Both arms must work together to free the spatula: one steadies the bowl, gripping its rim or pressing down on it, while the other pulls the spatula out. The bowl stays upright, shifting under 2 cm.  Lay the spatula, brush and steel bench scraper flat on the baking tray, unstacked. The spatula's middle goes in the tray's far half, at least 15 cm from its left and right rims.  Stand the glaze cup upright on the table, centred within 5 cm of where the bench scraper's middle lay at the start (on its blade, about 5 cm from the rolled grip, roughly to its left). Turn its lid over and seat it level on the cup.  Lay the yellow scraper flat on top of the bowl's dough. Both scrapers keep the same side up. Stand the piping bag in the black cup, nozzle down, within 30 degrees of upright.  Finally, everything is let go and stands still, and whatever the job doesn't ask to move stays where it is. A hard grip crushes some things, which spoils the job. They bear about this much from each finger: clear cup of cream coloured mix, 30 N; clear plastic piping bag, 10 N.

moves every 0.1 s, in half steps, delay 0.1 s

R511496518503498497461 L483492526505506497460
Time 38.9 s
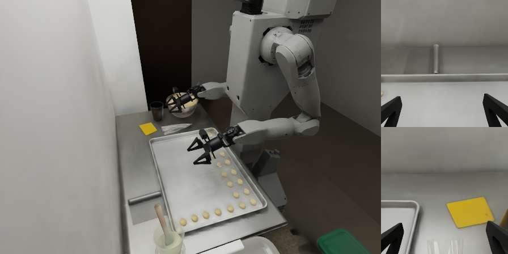C535 R467672554412536469467501594089e619659600 L503671440411537472471501596089e653660491

R524494537504494493461 L465482556509512492460
R536490560507492490476 L449470580511520491469
R542494572511490487500 L440454590513522494490
R552490582513488485500 L436456601513524492500
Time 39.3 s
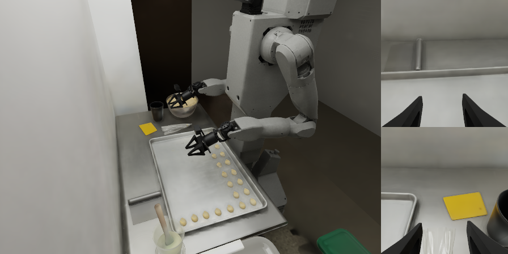C535 R471671561415541466463500593049e621657607 L497670451413546483479496598043e648662491

R559486592514486483500 L433458619516528490500e424526480
R563484598516484482500 L435460630514530490500e421524479
R566486597517484480500 L440464628512530489500
R566488595515484480500 L450474629510530488500
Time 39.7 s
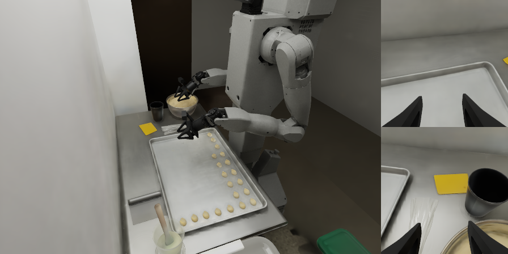C535 R481667580424554462454497589050e627647625 L485663476416554505498487599043e634666486

R566488597515484480500 L455482635509532490500
R568490597515484480500 L464496652504538487500e388496279
R566488595515484480500e539428550 L465506676502544482500e358486295
R568488595515484480500e538436533 L470512700502550480500e335478326
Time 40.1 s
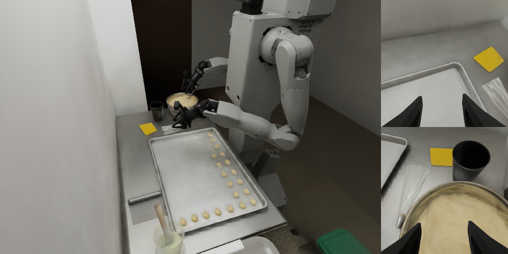C535 R493664600437567460443496582050e634632641 L479660495420557520511480597043e623668472

R563488598514486481500 L477516717500552479500e321474365
R565492598515486480500 L488530729496556480500e318470398
R561490599514488481500e525506468 L495538740494558479500e315468428
R557488598512490483500e516512469 L505546747491560482500e317466456
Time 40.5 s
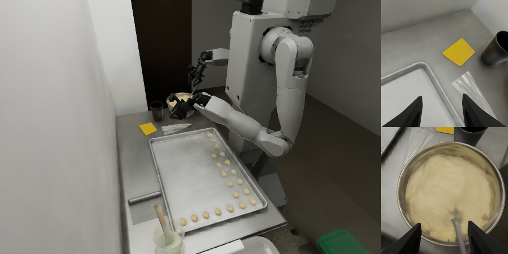C535 R508660622455580461431497573050e640624643 L475661522431561538530477592043e604667458

R552486594511490485500 L513552750488560484500e319466482
R545488584511490487500 L520554739487558488500e329464498
R543490575511490487500e497502501 L524552726486554491500e338462513
R528504549507492490500e492516491 L521550698487546494500e355462519
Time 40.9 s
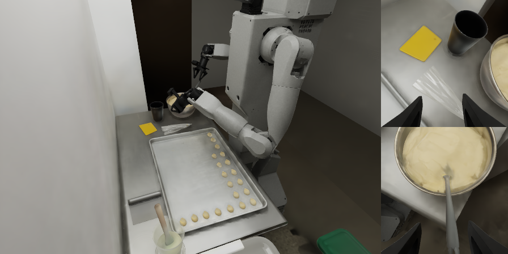C535 R517657638465586464426499567050e642624641 L477666547444566550547477585043e588664455

R510514528504496495500 L516546667490538499500e371462522
R495526503 L497544621494524500500e394464517
R492530493e481546469 L479540577496512501500e416468513
R492520491e483546467 L474516529
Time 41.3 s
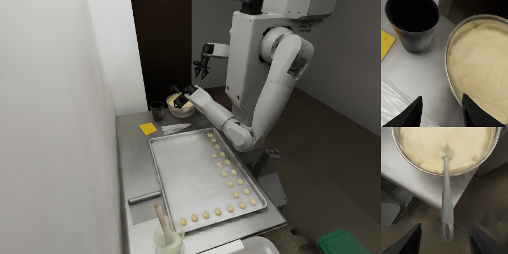C535 R519660644471589466424500565050e641626640 L480676574456570556563479575043e570659458

R488504492 L480496502
R497500497 L494496498
hold
hold
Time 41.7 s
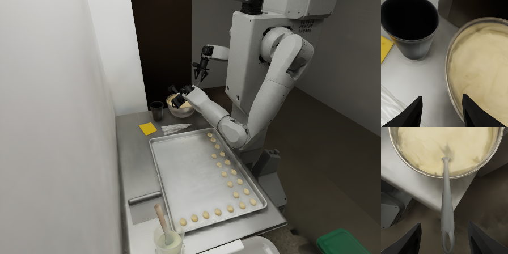C535 R518662642470589465424500565050e639631636 L477677576456570556563480575043e565657459

hold
R494516494 L492512512
R487532488 L481524526
R478554476e476546465 L468544540e454480519
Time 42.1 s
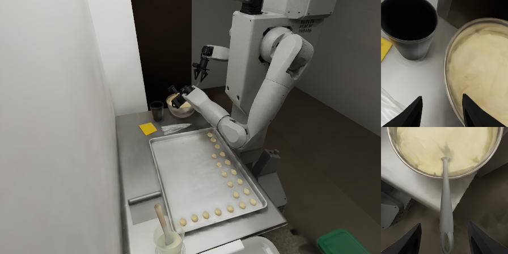C535 R518664642470589465424500565050e639632635 L476679577456570556562479575043e564657460

R469566471e468558454 L461548555e444476530
R470554469 L461536544
R479540479 L464522528
R490518497 L484510518
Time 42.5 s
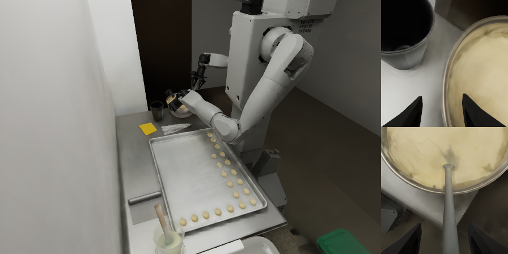C535 R513676636470589464424501565050e635639630 L470688585456570556562479575043e557654465

R496506501e492514487 L498504508e489494501
R496498499e492514487 Le491494495
R496498494
R497498497
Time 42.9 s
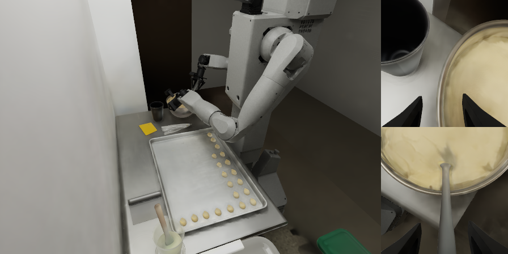C535 R513677636470589465424500565050e634641628 L470689587456570556563480575043e555653466

hold
hold
R499500497500500500460 L498500499500500500460
R499500497500500500460 L496500499500500500460
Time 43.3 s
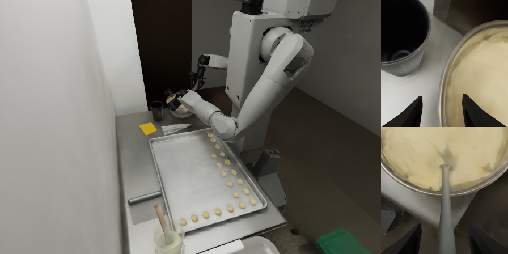C535 R512677636470589465424500565043e633641628 L470689587456570556563480575036e554653466

R500500500500500500465 L494500498500500500471
R500500500500500500483e494512486 L489500494499498502491e481486488
R500500500500500500484e494512486 L491500495499500504491e481486488
R501500498500500500484 L488498492497500503491
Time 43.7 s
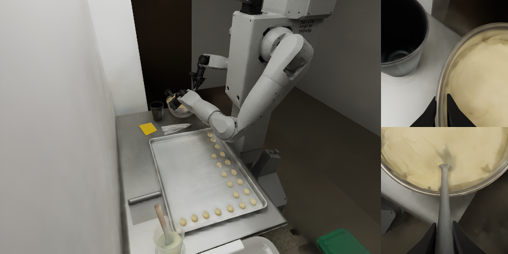C535 R512677636470589465424500565018e633642627 L470688588457569558563477574010e553652466

R509490511 L492500491
R519480525 L494500492
R531474535 L494500492
R535470536 L494502492e485488489
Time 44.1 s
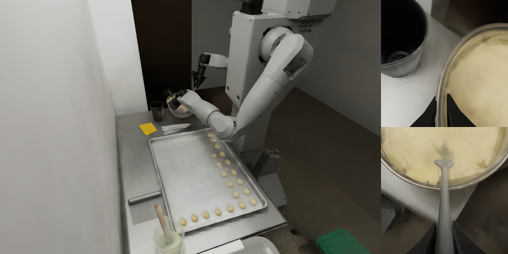C535 R514675639470589465424500565018e634641627 L469688588457569558563477574010e552651465

R544458546 L494502494e481486488
R552446554 L490498493
R544422546 L494500494
R531402533 L496500494
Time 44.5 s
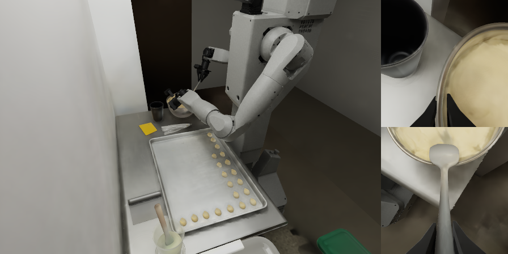C535 R524663650470589466425500566017e639636630 L469688588457569557564478574010e550650464

R515410511 L496502494
R501430503 L496502494e485486489
R500466500 L497500497e485488489
R501488496 L496500494
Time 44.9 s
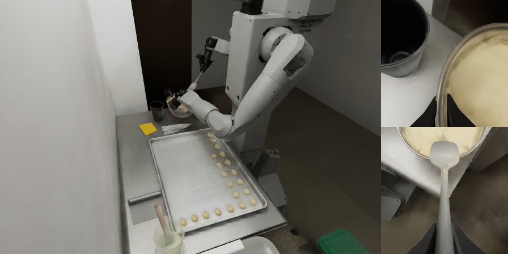C535 R525649652470589466424499565017e640632634 L469688588457570557564479574010e549649463

hold
hold
hold
hold
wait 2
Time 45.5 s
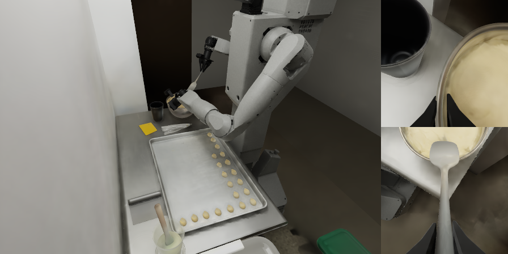C535 R525649651470589466424499565017e639632635 L469688587456570557563479574010e548648462

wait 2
L500502500500500500536
L500502500500500500536
L503500503503502499529
L515496518506504496509
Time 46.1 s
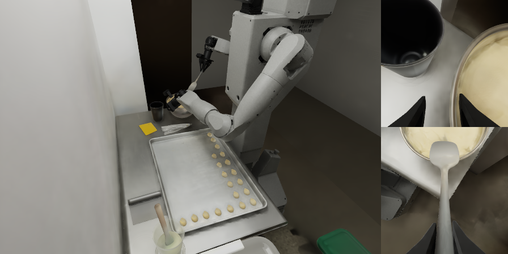C535 R525649651470589466424500565017e640632635 L467689584454570554562482576040e548648462

L515496519503504497500
L512498514
L509496511
R483484480494496498490 L514480494
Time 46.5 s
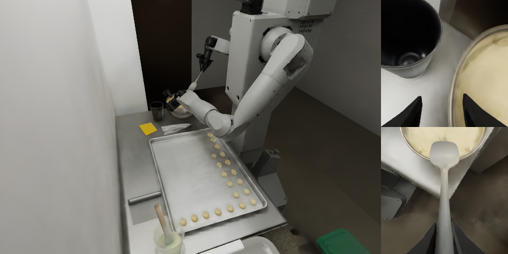C535 R525649651470589466424500565017e639632635 L467689585454570555563481576044e548648461

R465470457487492496490 L519462481
R449458444484490497490 L526444458500498500500
R443456442486488498490e453474575 L525442435497494503500
R438454430482486496490e444466585 L523466400492490506500
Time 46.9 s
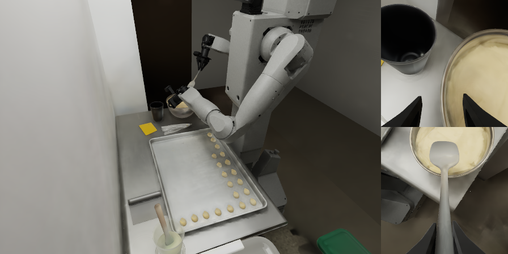C535 R519643644474586457422508563017e633632642 L470679581454569555563481576044e550647456

R437452421482484492490 L519492380489486509500e537490405
R427448401477484493490 L515508362486482510500e545488397
R418444388474482496490e388486574 L512508351484480512500
R418448381473482500490e386484567 L509500346484478512500
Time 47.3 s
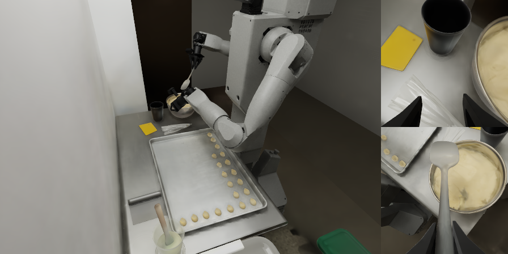C535 R507634626483579441418521553017e618629655 L474676559444570545555491583044e558646439

R421458374474482496490e377492555 L509496347485478514500
R420468361473482498490e368514531 L515502347486478512500
R423472360474482502490 L516504345484478512500
R433488361477486505490 L516502345483478513500e592488429
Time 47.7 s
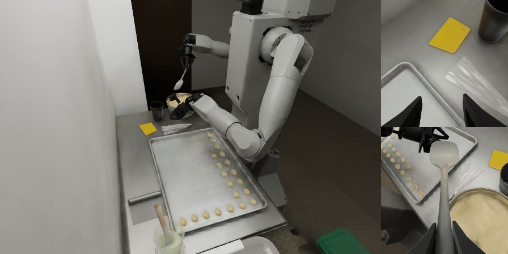C535 R492628597492566425412532537017e595629663 L476675526431567526540506591044e572642420

R439502361479486506490e395524494 L513498342483476513500e598488437
R455518366483488507490 L522506345484476512500
R455528364482490509490e422552456 L528512352484480510500
R463550352484492512490e435556446 L520504347484478512500e594474448
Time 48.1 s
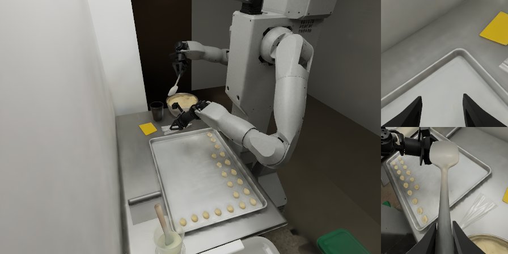C535 R484631576496558418410533528017e580634662 L477673499422562509526518595044e587639409

R474564345483492513490e447556441 L514498343483478513500e595478459
R483572356487496515490e467556439 L519502342483476513500e594474463
R492574374491498516490 L531512350484478510500
R502582389495500515490 L528512352483478507500
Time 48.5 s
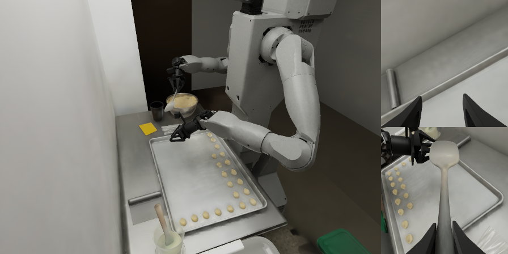C535 R482648544496550413406527520017e573645650 L480671466416552489506531595044e604632399

R504588396495502515490 L519500349482478511500e572466473
R511594401497502516490e513536447 L512494344483478513500e571474481
R516600402498504514490e515534448 L519504342483476513500e570472485
R520602410500504515490 L532520347484478510500
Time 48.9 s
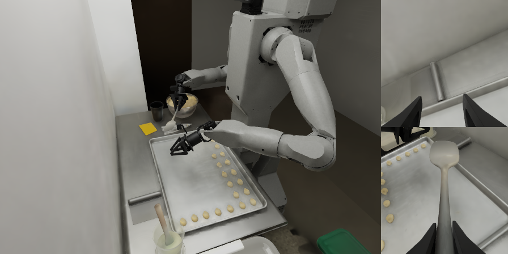C535 R483665526489548413404517522017e574653639 L480667440413542472490540591044e615626394

R519602414501504515490 L530516346483478507500
R522600419501506515490 L521500347482478511500e545478491
R525600422501506515490 L513492347481478513500e540490500
R525604435501504511490 L517500354483478513500
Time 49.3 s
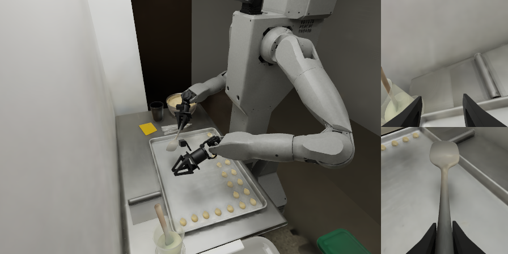C535 R488686510480548415404505526017e579659629 L483667410416531455473548583044e623619390

R524606445501504509490 L527522368487478506500
R510600470503504505490 L519518387490484505500
R500590485 L503500392489486509500e514518515
R493562496 L484500419492490506500e503536524
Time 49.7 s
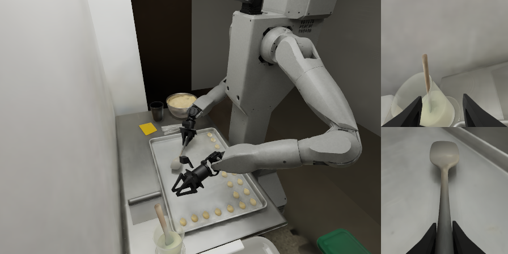C535 R493707500476549416404501527017e584662620 L486669385421520442459552575044e627619390

R492538499 L475514448497494501500
R497514497 L485534493
R496504499 L495514503
L497496501e502508507
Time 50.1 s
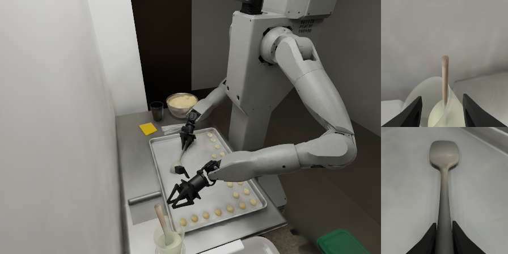C535 R492714501476549416404501528017e583663619 L483671376423518439456553572044e626623393

L497492497
L498496499
L502508507
L501506504
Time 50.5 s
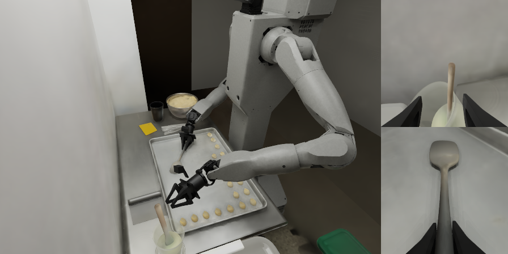C535 R492714501476549416404500528017e583663619 L483669375423517439455553572044e626624394

hold
L499496497
L501498498
hold
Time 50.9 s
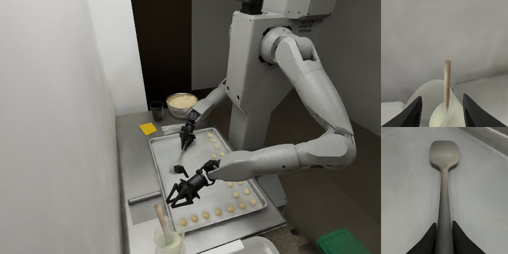C535 R491713501475548416404500528017e583663619 L482669375423518439455553572044e626624394

hold
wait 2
R500500500499500502534 L478508484500506500500
R500500500499500502534 L457514471500512500500
R504480508500500500528 L448510458499506502500
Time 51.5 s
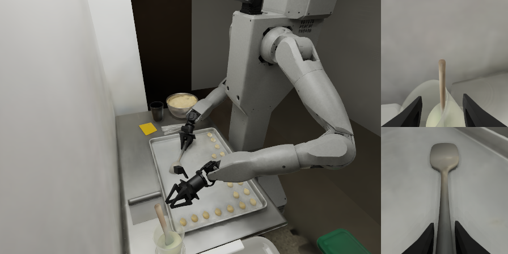C535 R491713500475548416404500528032e583663619 L481672375421519442459553574044e625625394

R506458514501500498508 L446500460
R506436533506506494500 L463496478e474524515
R500432559514514490500 L481494494e491516510
R492450584525528481500
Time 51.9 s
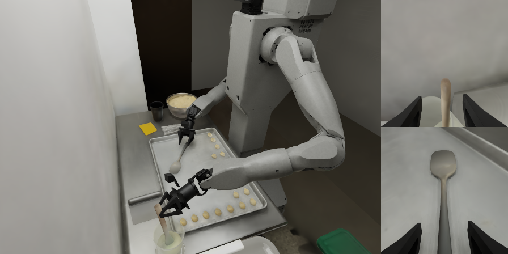C535 R491704504474551418405501531050e584662621 L472672368420517443459553574044e619628396

R492470596533538470500 L503508503
R490480604536544465500 L504504501
R492480604537544463500
R496482551519526481500
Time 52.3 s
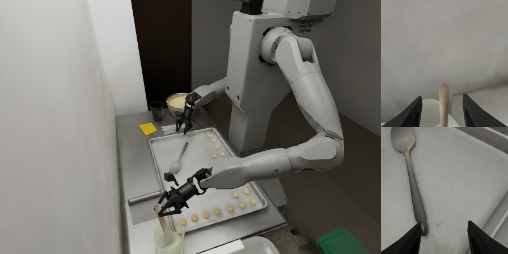C535 R487698524466573441419508558050e588660626 L472672368420517443458553574044e619629396

R490486585530530472500e314404669
R470480633547544465500e282380670
R463474662558556456500e279374652
R464468690568566444500e212300673
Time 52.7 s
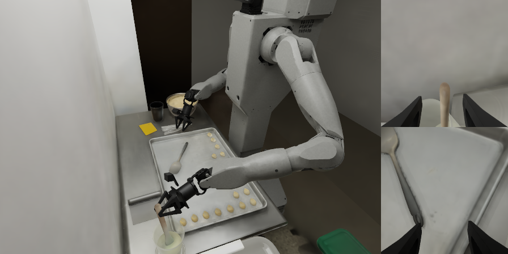C535 R485695530465579449428512569050e576654637 L472672368420517443459553574044e619629396

R473478697574568440500e112182676
R469486715580570435500e081122650
R458508724581572438500e113142626
R448534742585576439500e143160611
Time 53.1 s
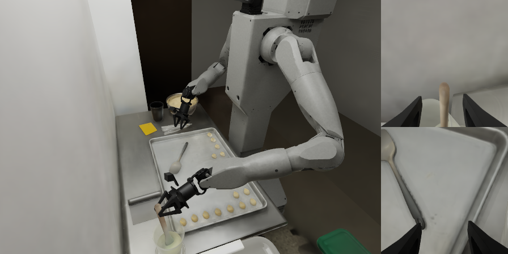C535 R484691527468581451431516571050e558647645 L472672368420517443459553574044e619629396

R451544759587576439500e178170607
R447548773587576444500e212184601
R447546773584574447500e243200594
R450546769581572450500e275220588
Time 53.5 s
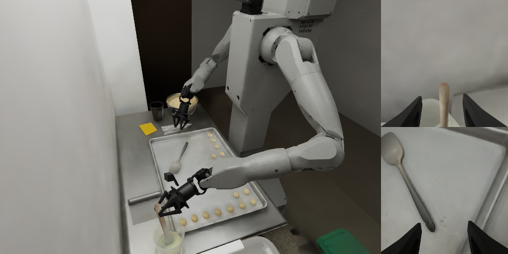C535 R484690523473584453433518572050e542640647 L472672368420517443459553574044e619629396

R451544766577570455500e304238580
R450540761574566459500e329256576
R451534753570564464500e354276569
R452530743567562467500e376296565
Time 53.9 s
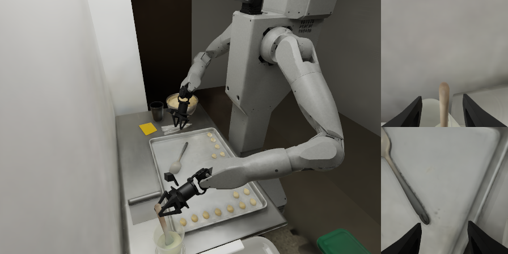C535 R484692528477589461437517576050e529630650 L472672368420517443459553574044e619629396

R453524726562558471500e399316560
R456518709554552475500e418338554
R459512686548546480500e435360546
R463508660540540486500e451384541
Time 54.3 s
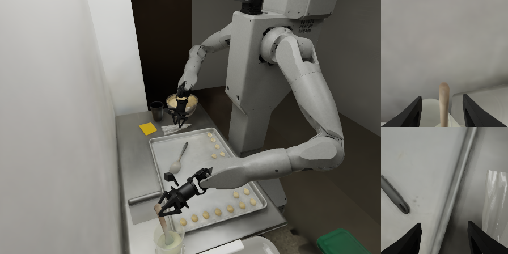C535 R483694538481595474446511583050e520619653 L472672368420517443459553574044e619629396

R466502632533534489500e464406533
R472498600523526493500e477430526
R474494567514518496500e486454517
R480492531506508500500
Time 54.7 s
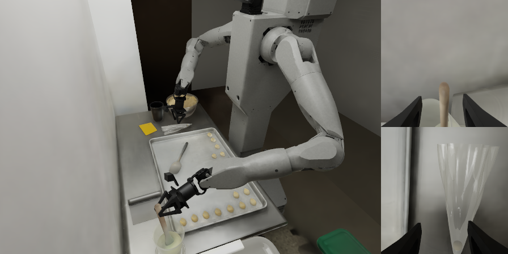C535 R481696554485598491459502591050e516608657 L472672368420517443459553574044e619629396

R491496510
hold
hold
hold
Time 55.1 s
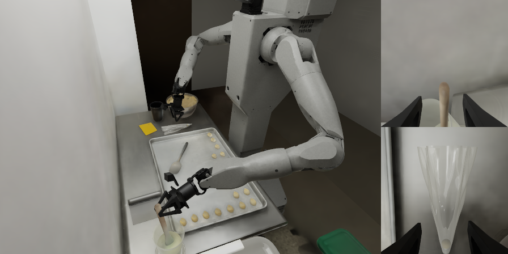C535 R478695558484599493461500592050e515606658 L472672368420517443459553574045e619629396

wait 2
R495510496500500500522 L500500500500502500460
R487520494500500500522 L501500498500502500460
R475538488500500500511 L501500498500500500470
R464550487 L500500500500500500491
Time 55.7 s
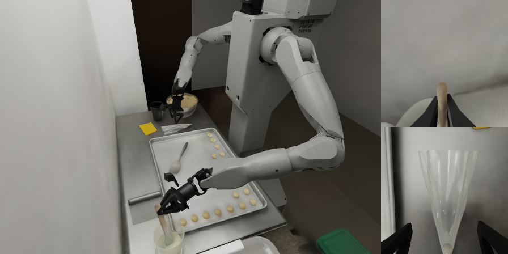C535 R475698556483598493461500592071e514607655 L472672368419517444459553575007e619628396

R463558486e476520465 L498500499500500500494
R468560483e474518464 L498500499500500500494
R465548485 L497476501500500500494
R464534482 L496450505
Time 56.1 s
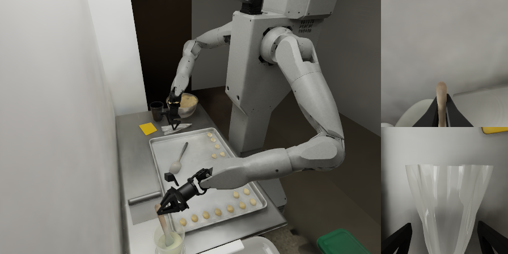C535 R471710555486599494461500592071e511611650 L472672368419518443459553574007e620628395

R475522488 L499402502
R485518493 L501362490
R493510496 L504344482e524444466
R496504501 L505348483e522446469
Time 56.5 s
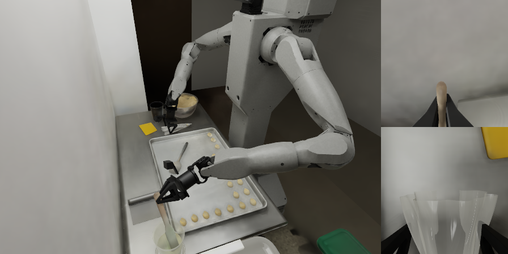C535 R466714552484599493461500592071e509614646 L472653369419519444460552575007e622621391

Re492490499 L507388492
Re492488499 L507440504
R494496500 L506480502
R494496500 L502494501
